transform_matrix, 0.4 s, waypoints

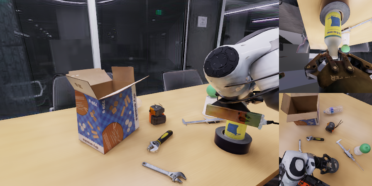R 399 -121 196, 32 -81 -50, 92 38 -3, 38. Camera 65 438 400, 88 -37 -30, -39 -92 -2
matrix: -0.212 0.925 0.316 0.399 0.448 0.379 -0.809 -0.121 -0.868 -0.030 -0.495 0.196; gripper: 0.038

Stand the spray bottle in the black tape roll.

matrix: -0.211 0.925 0.316 0.403 0.453 0.380 -0.806 -0.120 -0.866 -0.027 -0.500 0.175; gripper: 0.000
